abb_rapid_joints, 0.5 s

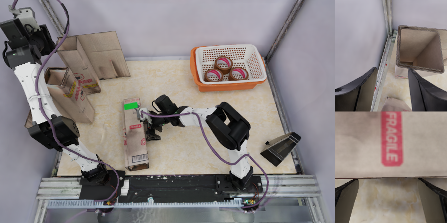R joints 51 114 67 2 -41 -35, 223 124 48, -19 84 -52, 97 22 0, 86. L joints 28 99 121 -46 12 5, 435 505 392, 88 25 -41, 27 -96 -1, 45. Camera -176 -26 961, 49 5 -87, 5 -100 -3
T_ROB_R: MoveAbsJ [51.0,114.1,67.5,2.3,-41.4,-34.8], vmax, fine, tool0;
T_ROB_R: g_MoveTo 86.4;
T_ROB_L: MoveAbsJ [28.4,99.0,121.5,-46.3,11.7,5.2], vmax, fine, tool0;
T_ROB_L: g_MoveTo 44.9;

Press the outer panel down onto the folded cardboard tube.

T_ROB_R: MoveAbsJ [51.2,114.5,68.4,0.7,-42.0,-34.4], vmax, fine, tool0;
T_ROB_R: g_MoveTo 86.5;
T_ROB_L: MoveAbsJ [28.5,100.9,121.6,-40.8,13.6,4.4], vmax, fine, tool0;
T_ROB_L: g_MoveTo 45.4;
